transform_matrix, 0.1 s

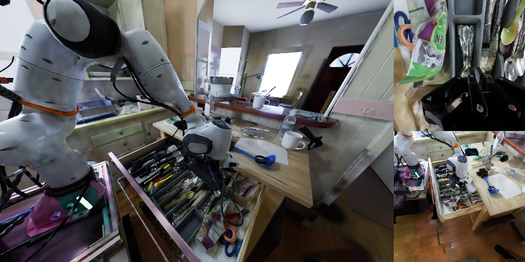R 461 -326 -91, -1 -1 -100, -8 100 0, 10. Camera 162 -539 405, 59 67 -46, 76 -65 3
matrix: -0.997 -0.075 -0.008 0.461 -0.075 0.997 -0.005 -0.326 0.008 -0.005 -1.000 -0.091; gripper: 0.010

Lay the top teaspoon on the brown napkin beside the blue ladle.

matrix: -0.997 -0.078 -0.002 0.463 -0.078 0.997 -0.006 -0.327 0.003 -0.006 -1.000 -0.092
